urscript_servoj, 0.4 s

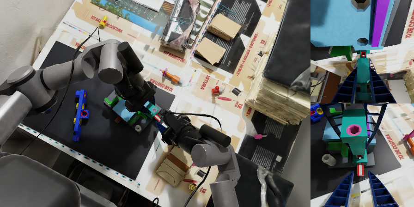R joints -24 -61 29 -106 -92 53 -141, 362 -130 49, 19 68 -71, 96 -28 -2, 32. L joints -63 22 -38 -79 76 87 -38, 375 -77 103, -13 -49 -86, 96 -27 1, 24. Camera 229 -168 971, 19 10 -98, 44 -90 0
servoj([-0.4110, -1.0650, 0.5077, -1.8454, -1.6084, 0.9296, -2.4663]) # right
rq_move(176) # right
servoj([-1.1078, 0.3893, -0.6602, -1.3864, 1.3270, 1.5225, -0.6709]) # left
rq_move(196) # left

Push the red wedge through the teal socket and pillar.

servoj([-0.4170, -1.0417, 0.5239, -1.8227, -1.5951, 0.9255, -2.4976]) # right
servoj([-1.1073, 0.3938, -0.6612, -1.3872, 1.3308, 1.5211, -0.6724]) # left
rq_move(232) # left
